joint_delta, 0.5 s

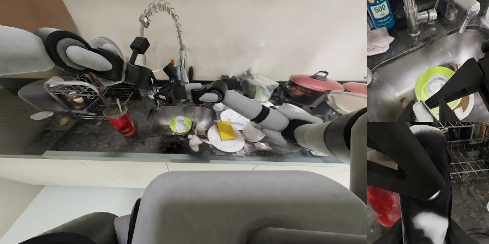R joints -39 30 -47 -124 48 29 -14, 462 169 220, 22 95 -21, 97 -22 0, 31. L joints -106 82 -93 -121 95 23 -2, 462 174 275, 71 -41 -57, -51 -86 -1, 18. Torso joints 639. Base. Camera 64 58 461, 69 0 -72, -1 -100 0

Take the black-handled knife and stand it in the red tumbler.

R498493500493501497493519 L504495498500501497506482
